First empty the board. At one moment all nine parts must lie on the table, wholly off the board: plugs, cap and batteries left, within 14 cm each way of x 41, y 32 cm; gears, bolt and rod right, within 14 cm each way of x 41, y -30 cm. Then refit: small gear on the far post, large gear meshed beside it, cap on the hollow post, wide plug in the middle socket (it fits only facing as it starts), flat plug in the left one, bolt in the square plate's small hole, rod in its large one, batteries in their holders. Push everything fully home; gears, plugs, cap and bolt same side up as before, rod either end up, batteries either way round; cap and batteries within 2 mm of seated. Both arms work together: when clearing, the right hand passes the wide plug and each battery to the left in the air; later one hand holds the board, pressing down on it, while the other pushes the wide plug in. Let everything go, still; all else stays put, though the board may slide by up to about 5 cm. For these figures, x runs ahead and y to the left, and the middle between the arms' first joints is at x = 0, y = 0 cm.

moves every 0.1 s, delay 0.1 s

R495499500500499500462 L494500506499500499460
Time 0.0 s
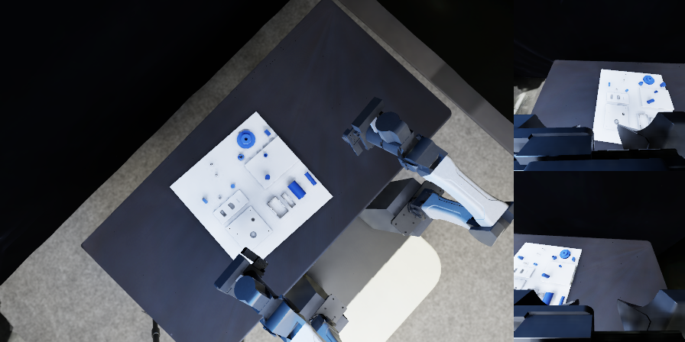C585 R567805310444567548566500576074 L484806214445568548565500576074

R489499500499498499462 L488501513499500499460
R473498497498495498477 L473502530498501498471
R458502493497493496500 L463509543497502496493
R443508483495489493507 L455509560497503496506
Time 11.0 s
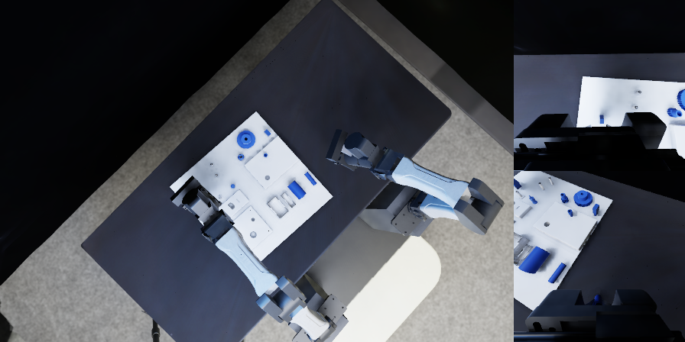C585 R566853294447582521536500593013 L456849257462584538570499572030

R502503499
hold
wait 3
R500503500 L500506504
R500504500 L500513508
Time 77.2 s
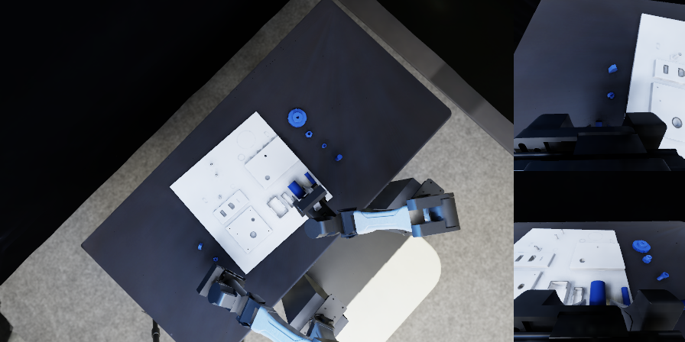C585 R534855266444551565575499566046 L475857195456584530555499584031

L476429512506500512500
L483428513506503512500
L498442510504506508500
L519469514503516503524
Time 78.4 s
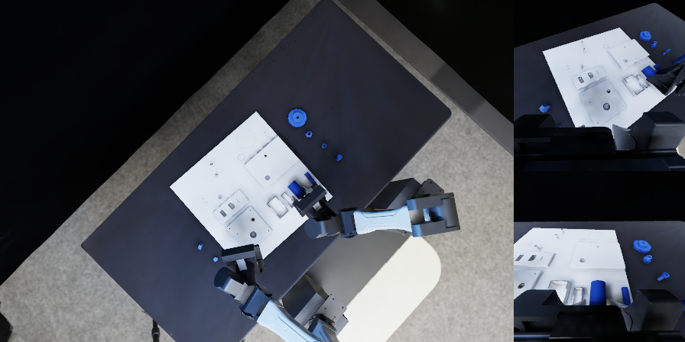C585 R533855266444551565575499566046 L495843224508572569599487502055

L540474570529563504500
L535477554526551503500
L527480544525541504500
L514486532520526506500
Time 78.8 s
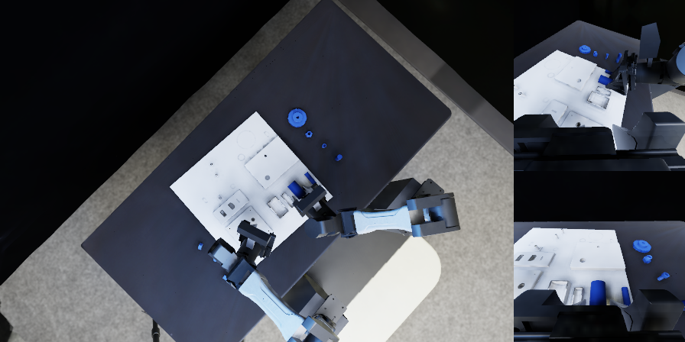C585 R533855266444551565575499566046 L508840238551556565584483448055

L504492524516515508500
L501493516511508506500
L500493512507505504500
L500493511505504503500
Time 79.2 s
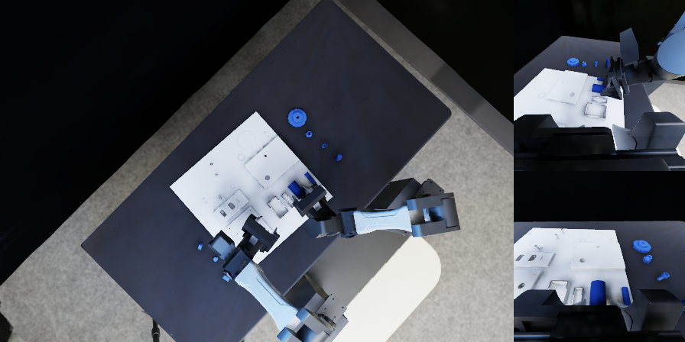C585 R533855266444551565575499566046 L509839241556550565578493438055

L500494510504503503500
L500493510503503503500
L500493509503502503500
L500494508503502502500
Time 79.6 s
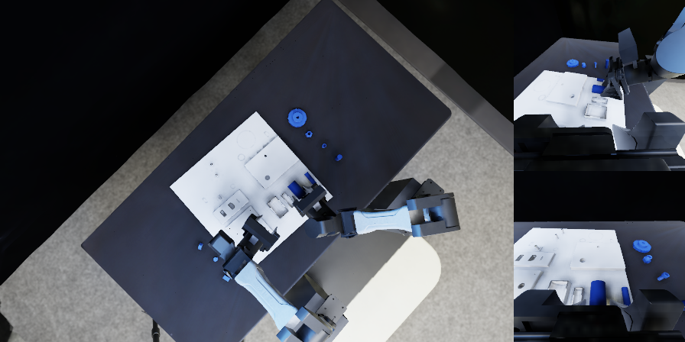C585 R533855266444551565575499566046 L509839243557550565577495437055

L500496505
L499496504
L500498502
hold
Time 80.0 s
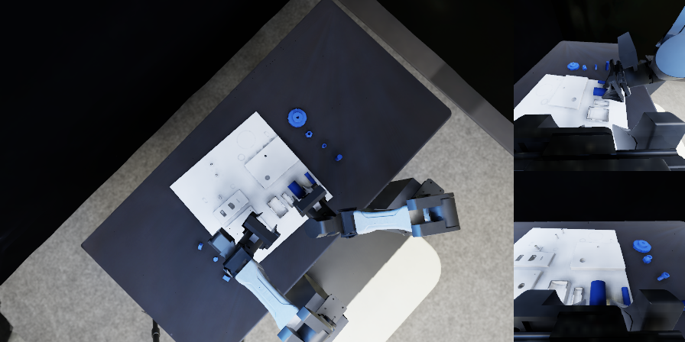C585 R533855266444551565575499566046 L509838244557549566577497436055

hold
hold
R500500500500500500475
R500500500500500500475
R500500500500500500488
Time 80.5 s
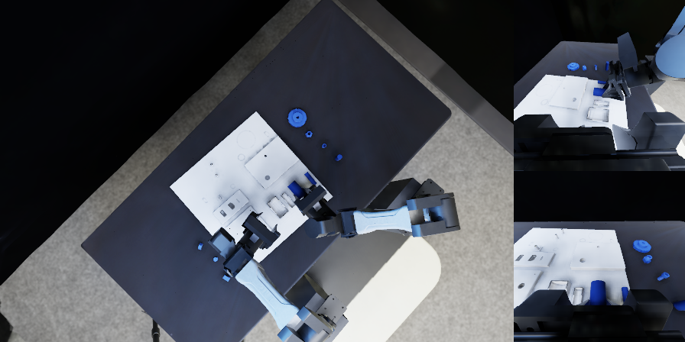C585 R533855266444551565575499566030 L509838244557549566577497436055

R500500500500500500492
R500500500500500500492
R500500500500500500492
R496487499500500503490
R491475498499500506490
R488455498499500508490
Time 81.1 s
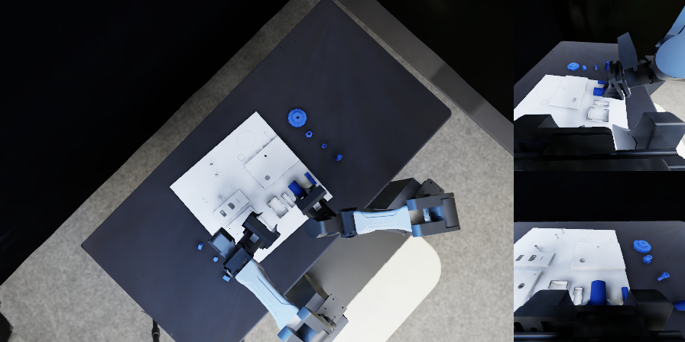C585 R534855266444552565575498566029 L509838244557549566577497436055

R484435497499500511490
R489438498499499509490
R498452499500498504490
R509478499501492497490
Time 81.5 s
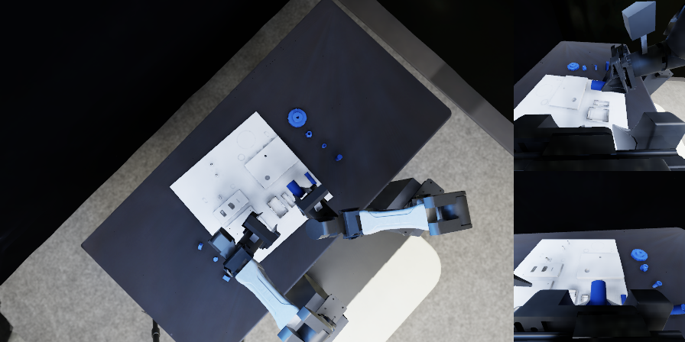C585 R532841266442550564575501566029 L509838244557549566577497436055

R511494499501487495490
R504499494499476496490
R499503490499467495490
R485500483499452495490
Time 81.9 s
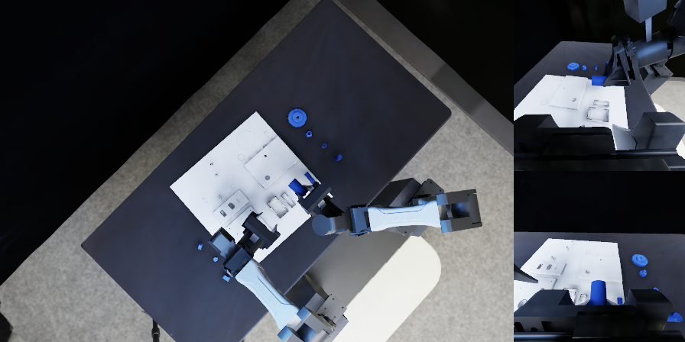C585 R532840267434550555564500577029 L509838244557549566577497436055

R474497477500440497490
R470494471501429498490
R472495465502423499490
R474495460502420501490
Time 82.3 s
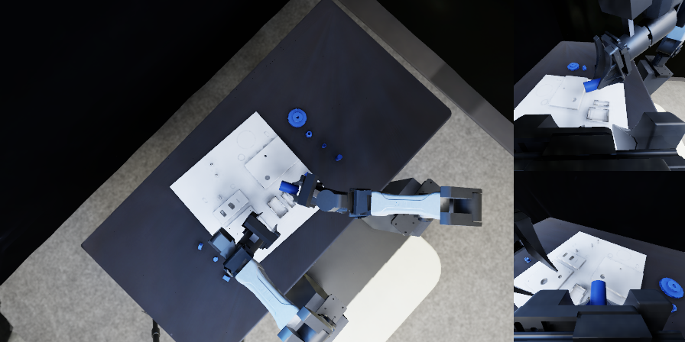C585 R524840267417554514516500599029 L509838244557549566577497436055

R476490458500419504490
R485488459498426506490
R489485462497434510490
R491482469497450513490
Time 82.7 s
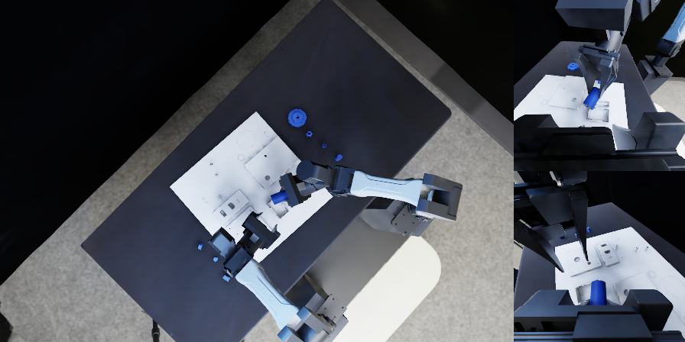C585 R520842261430560462457506590029 L509838244557549566577497436055

R489482477497463514490
R492483485498477512490
R493487491499487510490
R496490494499493507490
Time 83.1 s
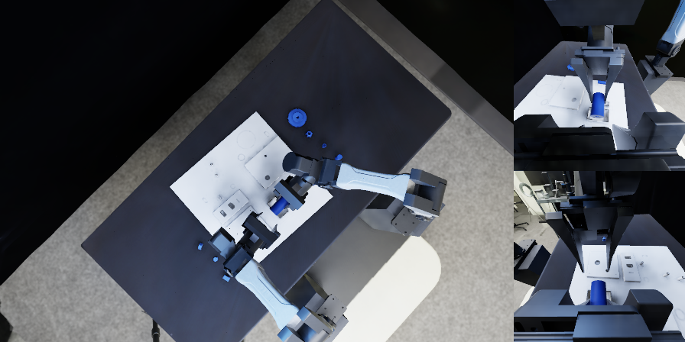C585 R518840255443554438428503569029 L509838244557549566577497436055

R497492496499495504490
R497492497499496503490
R497493497499497503490
R498494498499498502490
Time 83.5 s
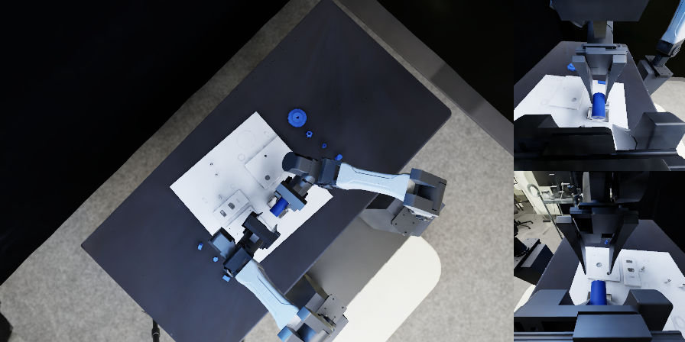C585 R518839254444552436425501567029 L509838244557549566577497436055

R499497498
R499498499
hold
hold
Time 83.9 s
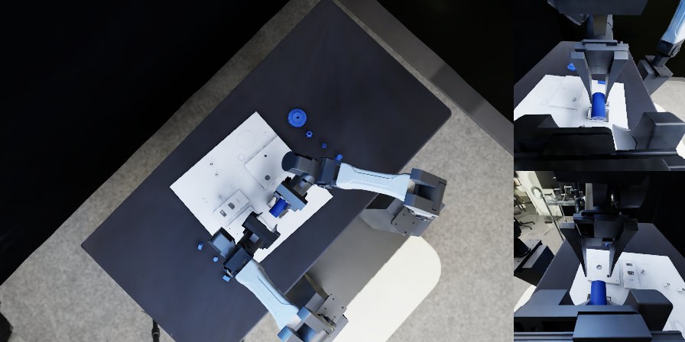C585 R517838254444551435425501566029 L509838244557549566577497436055

hold
L504501504
L508501510
L513501512
L516501510497498498500
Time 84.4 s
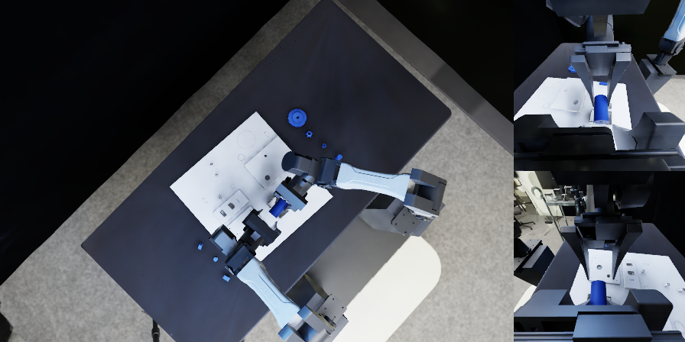C585 R517838253444551435425501566029 L510838248557549566576501435055

L514500508496498497500
L513498506496497497500
L506496503497497499500
L503497498497497500500
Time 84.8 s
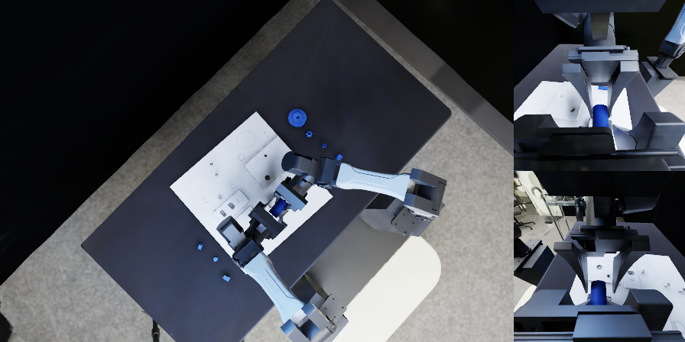C585 R517838253444551435425501566029 L515839252558548565575498434055

L500496496497497500500
L499496496
L499495497
L499495497
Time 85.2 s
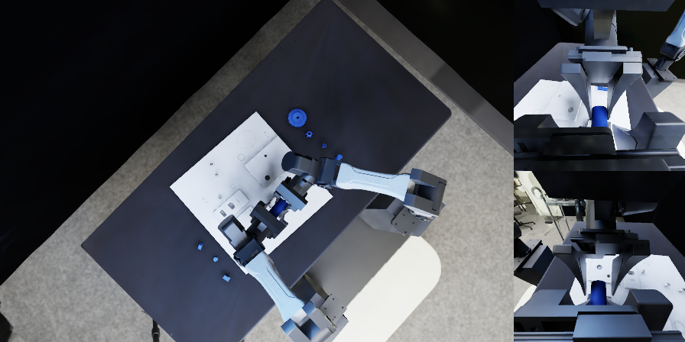C585 R517838253444551435425501566029 L515839251558549565576495435055

L499495497
L499495499
L499497499
hold
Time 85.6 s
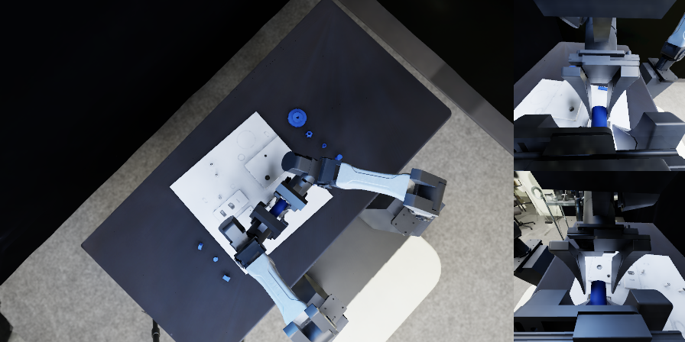C585 R517838253444551435425501566029 L515838251557550566577496436055

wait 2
L499498498
L499496497
L498496498
L498496500
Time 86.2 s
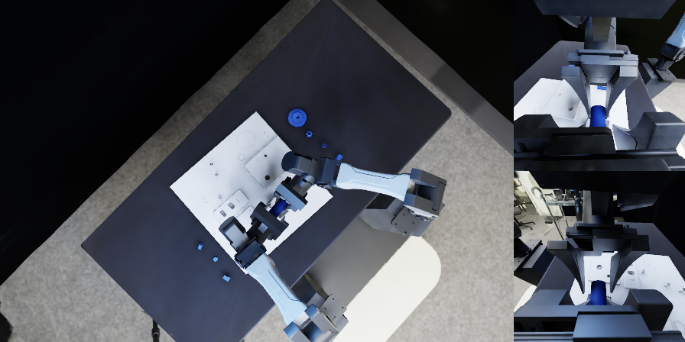C585 R517838253444551435425501566029 L515838250557550565577495436055

L497497501
L497497501
L497497501
L498497501
L497497501
L498497501
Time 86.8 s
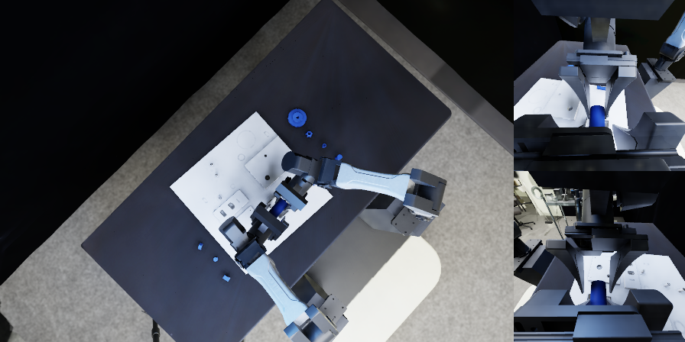C585 R517838253444551435425501566029 L515838250557550565577495436055

L498497501
L498497501
L498497501
L498497501
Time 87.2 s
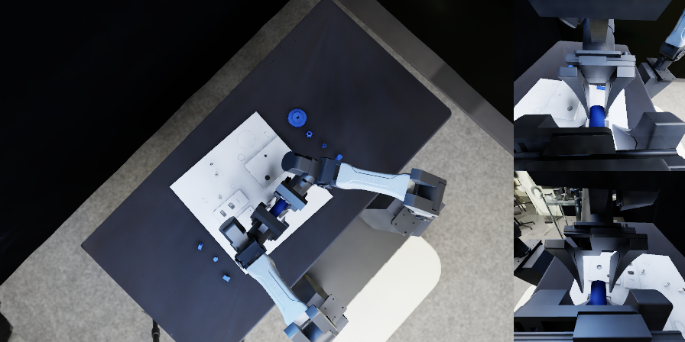C585 R517838254444551435425501566029 L515838250557550565577496436055

L498497501
L498498501
L498498502501500500466
L498498502501500500466
L499498502501500500480
R499501502 L502499501500500499492
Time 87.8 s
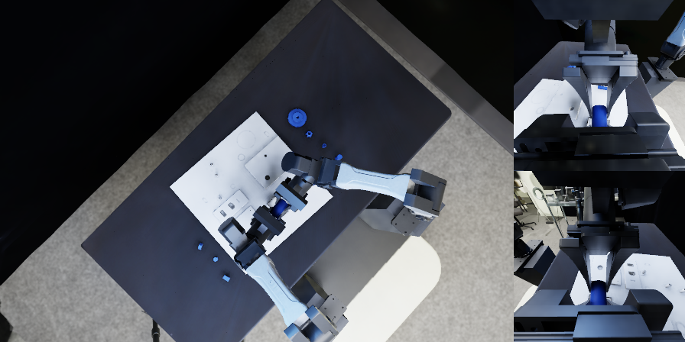C585 R517838253444551434424502565029 L514838250556551565577497436030

R499501502 L502499501500500499492
R499501502 L502499501500500499492
R500501502 L502499501
R500501502
hold
R500501502
R500501502
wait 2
R500501501500501500520
R500500501500501500520
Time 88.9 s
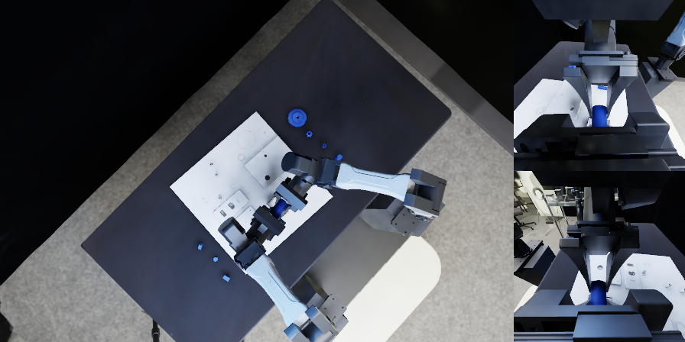C585 R517838253444551435425501566034 L514837250556551565577497436030

R501500500499500500515
R503500496
R503500495 L498501500
R503500495 L498501500
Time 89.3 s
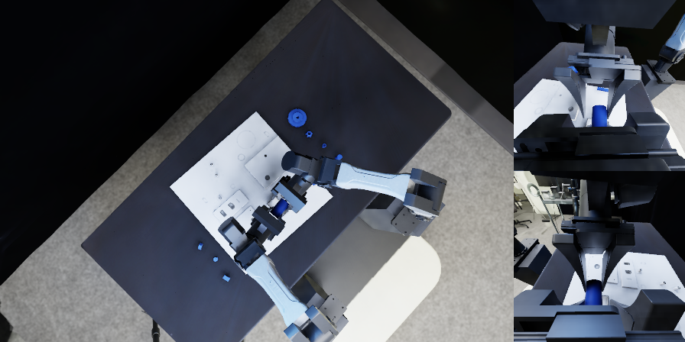C585 R517838255443552437426499567048 L515837250557549566577495437030

R503500495 L498502500
R506498498 L495501498
R508496501 L492501496501501503490
R519497506499501499500 L489501486500499502490
R528497508500503500500 L485503475499496501490
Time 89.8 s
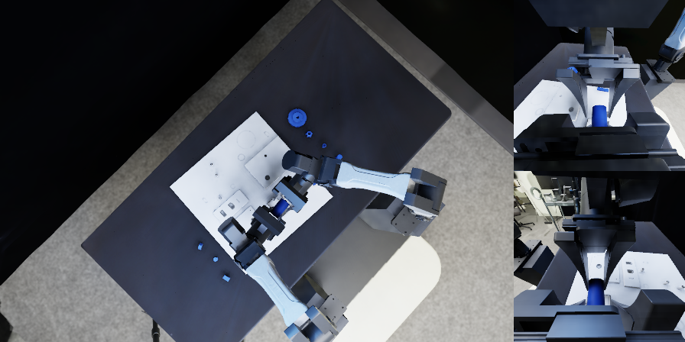C585 R519839255444552435426504567048 L514837249557549565577496436029

R541500507501510499486 L474504463499488500490
R544498505502517500486 L469506455499482500490
R535494509503530500500 L459510451498474498490
R525493516503541499500 L450513451497469497490
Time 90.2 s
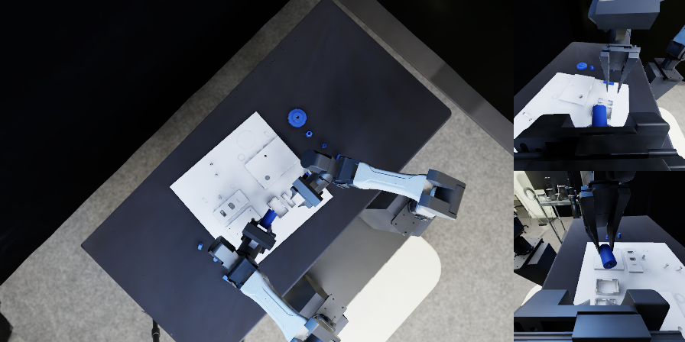C585 R532840257435551444436502576036 L502834238542549576587502451029

R516492522501552498500 L445514449496465494490
R512492525499558498500 L445516446495463492490
R512494528497565498500 L442516442495460490490
R513495533497571498500 L439517440495458489490
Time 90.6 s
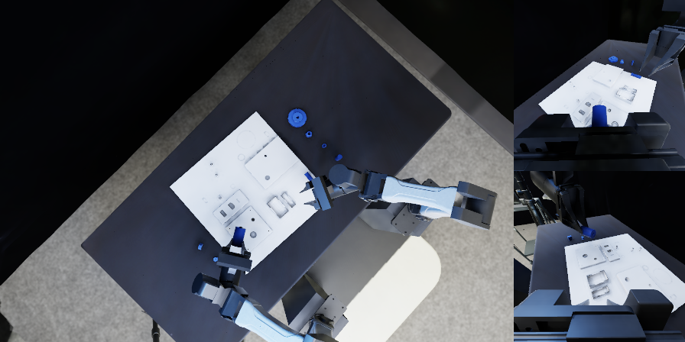C585 R535837261416551482479499598034 L478834224509547588599506487029

R517497536498574499500 L439521437496456488490
R522496538500576501500 L442527437497456487490
R528503537502570502500 L456545443497461484490
R526504535505564506500 L467561451498465483490
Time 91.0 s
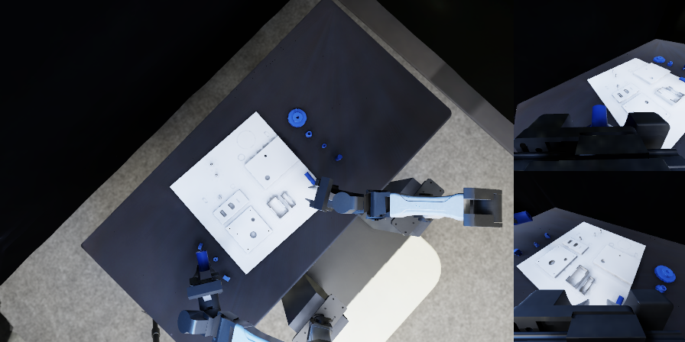C585 R542841266427559535543498590034 L453832206469544584595510530029

R516511529505549509500 L485573466498475482490
R509518522505537511500 L497574476499483484490
R504516515504523509500 L505562486499490487490
R507517509503513505500 L510553489499493488490
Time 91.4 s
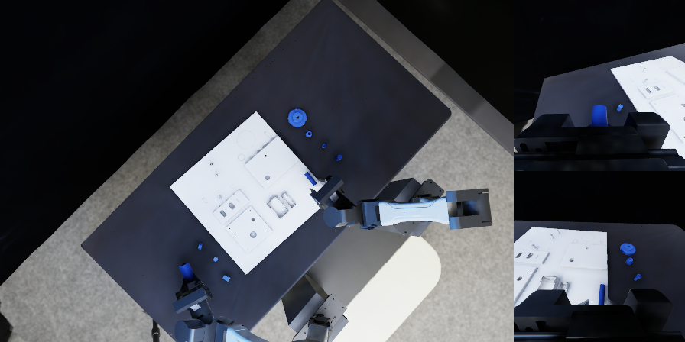C585 R545847272444554562573498568034 L446844199456546577588505547029

R507510505503507503500 L512542491498495489490
R505504502502504501500 L512534492498496490490
R504501501 L512530492498497491490
R503500500 L512529492498497491490
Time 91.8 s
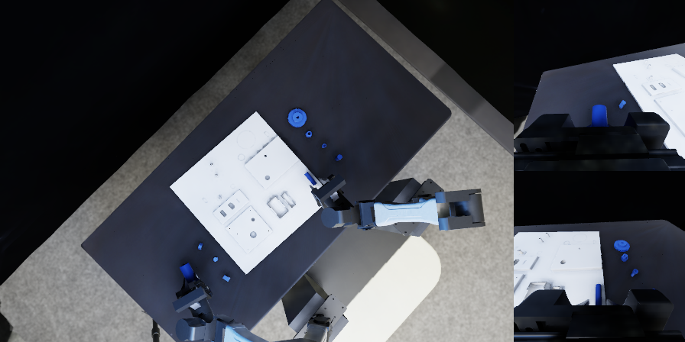C585 R546850274447552567579500562034 L446849199456547576587503549029

R503500500 L512529493498497491490
R503500500 L510524493499497492490
R503501500 L506514495499498495490
R503501500 L502505497
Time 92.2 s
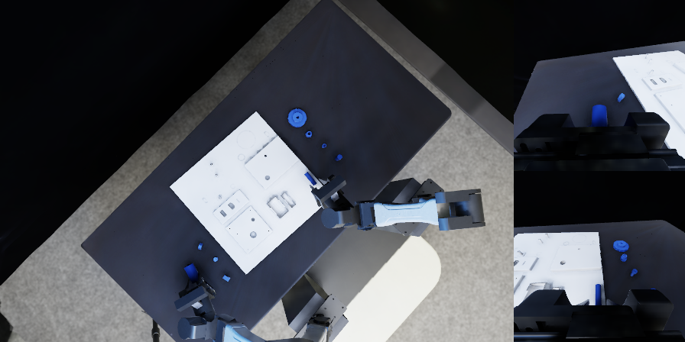C585 R546850273448551568579500561034 L449856197457551575586497551029

R502501500
R502502500
hold
hold
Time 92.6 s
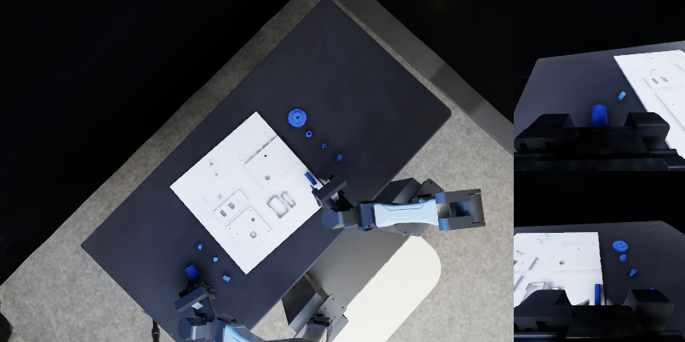C585 R547850274448551569579499561034 L449856197457551574586498551029

hold
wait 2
R500508502500499499500 L500502501
R500517505500499497500 L500504501
R497519508500498498500 L500505500
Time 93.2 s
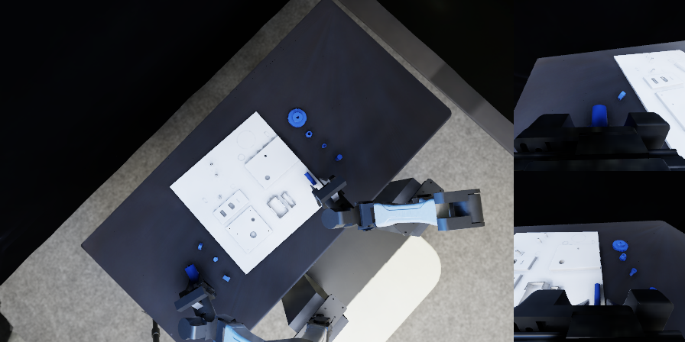C585 R547852274448551569579499561034 L449856197458552574586497551029

R493516509500498500500 L500505500
R494509507 L500505501
R498505503 L501505501
R499502501 L501505500500500500522
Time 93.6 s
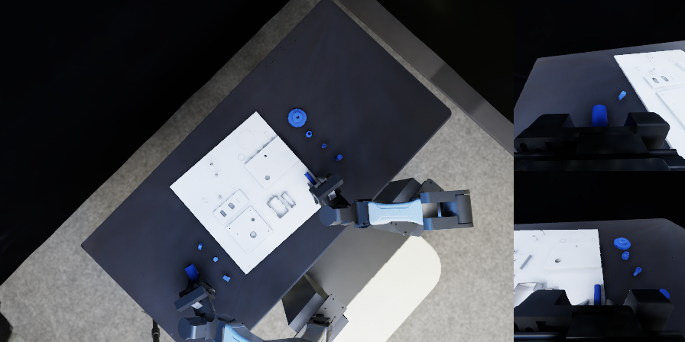C585 R546857275448550569579499561034 L448857197457551575586497551029

R498500501 L501505500500500500522
R497499501 L501504500500500500516
R497500501
R498499501
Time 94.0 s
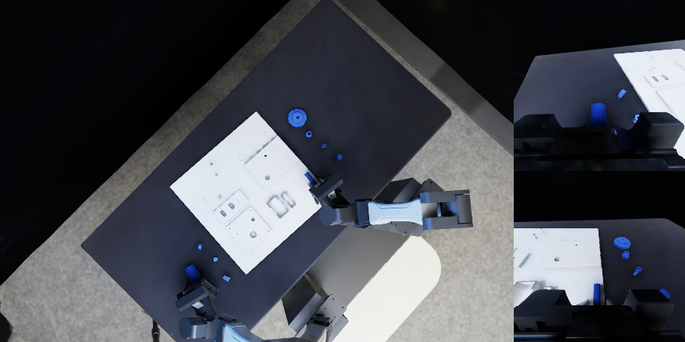C585 R546857276448551568579498562034 L449858197458551575586497551051

R498499500
hold
L496488501500500503500
L492476501500500505500
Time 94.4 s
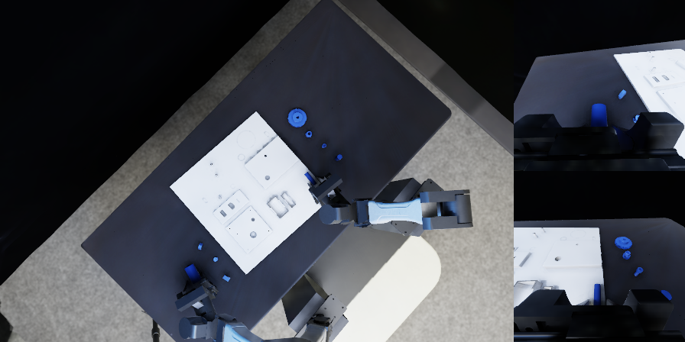C585 R545857275447551568578498562034 L449858197457551575586497551051

L488455501501500508500
R499498501 L483432502501500511500
R499498501 L482420503501501512500
L484418504501501512500
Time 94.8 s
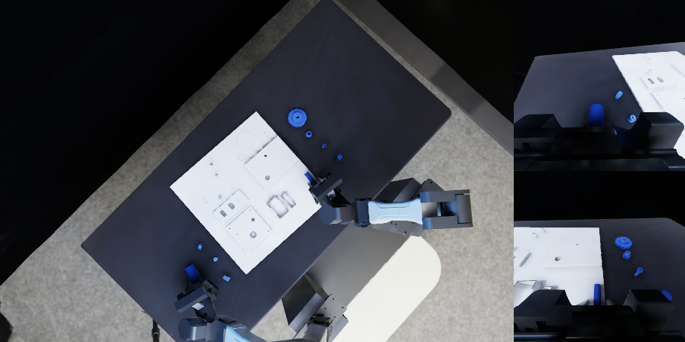C585 R546857276447551568578498562034 L449849197458552575586496551051

R499498500 L501441509501506507485
L516461514500510502485
L530474528500519502500
L537474541501527506500
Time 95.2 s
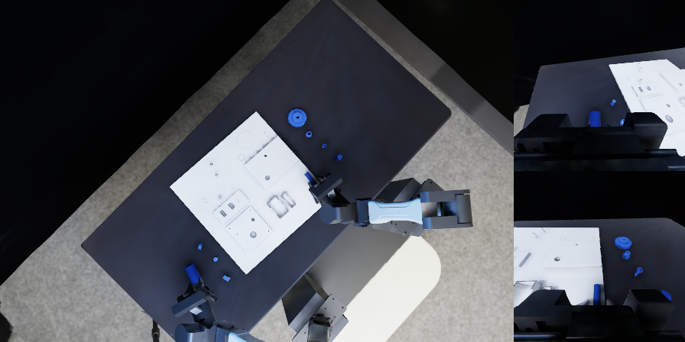C585 R546857276447551568578498562034 L455842197465555575588491547037

L545470556503536510500
L550469563505542511500
L554469567507546512500
L556470570509547513500
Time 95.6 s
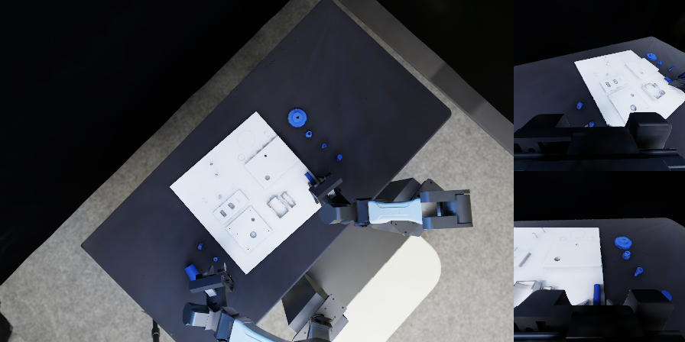C585 R546857276447551568578498562034 L474841213498556583598486512036

L559475570510547513500
L562482568509547510500
L558486560508543508500
L552487554509539508500
